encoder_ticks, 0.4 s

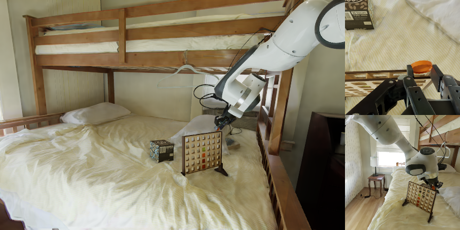R joints 32 23 -49 -120 66 165 126, 660 -230 344, 57 -14 -81, -26 -97 -1, 30. Camera 164 592 594, 71 -67 -20, -68 -73 4
2411,2308,1487,688,2798,3928,3487,30

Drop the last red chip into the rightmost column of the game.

2405,2314,1493,684,2807,3934,3478,0
